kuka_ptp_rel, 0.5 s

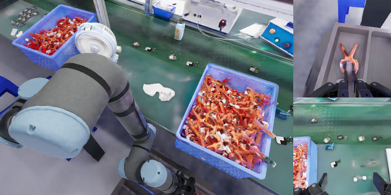R joints -72 -54 -112 -78 82 15, 373 -535 409, 46 0 -89, 2 -100 1, 88. L joints -165 -141 -113 13 93 3, 52 -190 -127, 17 -46 -87, -97 -22 -7, 12. Camera -88 -82 698, 48 30 -82, 54 -84 0

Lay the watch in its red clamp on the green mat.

L: PTP_REL {A1 1.45, A2 14.75, A3 -14.89, A4 0.19, A5 -0.71, A6 1.27}
L: GRIP(0.0)
